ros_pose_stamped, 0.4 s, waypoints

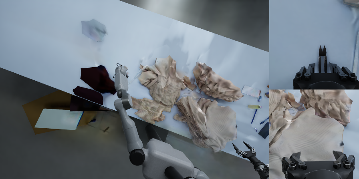R 300 -565 325, 50 29 -82, 49 -87 -1, 89. L 546 549 13, 11 -3 -99, -29 -96 0, 41. Camera 345 355 1385, 7 3 -100, 35 -94 -1
right_pose: {position: {x: 0.2999, y: -0.5647, z: 0.3247}, orientation: {x: -0.922, y: -0.241, z: -0.291, w: 0.080}}
right_gripper: {position: 0.0894}
left_pose: {position: {x: 0.5460, y: 0.5487, z: 0.0125}, orientation: {x: 0.988, y: -0.144, z: 0.055, w: 0.009}}
left_gripper: {position: 0.0406}

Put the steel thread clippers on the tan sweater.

left_pose: {position: {x: 0.5471, y: 0.5493, z: 0.0125}, orientation: {x: 0.988, y: -0.144, z: 0.051, w: 0.007}}
left_gripper: {position: 0.0404}
